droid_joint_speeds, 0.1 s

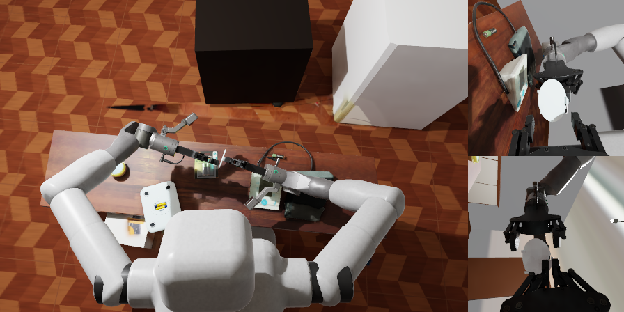R joints 60 44 -117 -86 -43 5 -62, 371 -3 186, 28 93 22, -31 -13 94, 4. L joints -75 40 111 -69 -104 42 -65, 368 37 171, -29 -93 -21, -31 -12 94, 51. Camera 48 -38 1214, 31 1 -95, -1 -100 -1

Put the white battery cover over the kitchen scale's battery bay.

[0.00, 0.00, 0.00, 0.00, 0.00, 0.00, 0.00, 1.00, -0.01, -0.10, 0.00, 0.09, 0.00, 0.13, -0.03, 0.29]
